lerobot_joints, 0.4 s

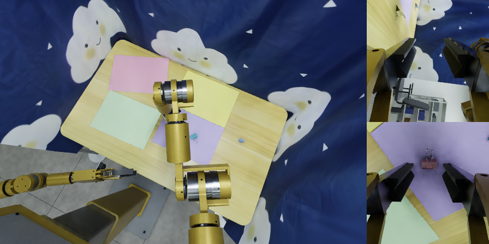R joints -27 99 80 -42 2 105 60, 498 -103 47, 3 -2 -100, -52 -85 0, 42. L joints -46 -99 138 -118 -49 9 -12, 227 -59 95, 51 -86 0, 13 8 99, 38. Camera 333 -240 893, 22 10 -97, 43 -90 1
{"right_j1.pos": -27.3, "right_j2.pos": 99.2, "right_j3.pos": 80.0, "right_j4.pos": -42.1, "right_j5.pos": 1.9, "right_j6.pos": 104.7, "right_j7.pos": 60.1, "right_grip.pos": 46, "left_j1.pos": -46.0, "left_j2.pos": -99.1, "left_j3.pos": 138.0, "left_j4.pos": -117.8, "left_j5.pos": -49.2, "left_j6.pos": 9.2, "left_j7.pos": -12.3, "left_grip.pos": 42}

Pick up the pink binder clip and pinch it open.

{"right_j1.pos": -30.2, "right_j2.pos": 98.8, "right_j3.pos": 79.1, "right_j4.pos": -42.5, "right_j5.pos": 2.2, "right_j6.pos": 102.2, "right_j7.pos": 59.8, "right_grip.pos": 46, "left_j1.pos": -46.4, "left_j2.pos": -98.0, "left_j3.pos": 139.5, "left_j4.pos": -117.5, "left_j5.pos": -45.1, "left_j6.pos": 7.4, "left_j7.pos": -16.4, "left_grip.pos": 39}
